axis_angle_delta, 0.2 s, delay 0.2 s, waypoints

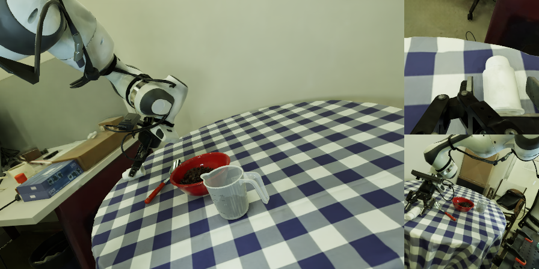R 613 300 29, -40 62 -67, 83 55 1, 66. Camera 119 -386 329, 77 56 -31, 47 -82 -32

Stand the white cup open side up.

position: 0.1 -0.4 -0.5; rotation: -0.16 0.67 -0.72 1.1; gripper: 6.6
